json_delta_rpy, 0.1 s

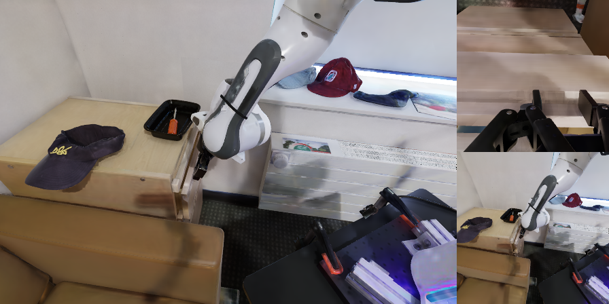R 569 267 -78, 16 26 -95, -88 48 -1, 47. Camera 62 429 478, 66 -36 -66, -43 -90 6

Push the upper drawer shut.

{"arm": {"position": {"x": 1.5, "y": 3.5, "z": -0.1}, "rotation": {"roll": 0.2, "pitch": -0.1, "yaw": 0.0}}}
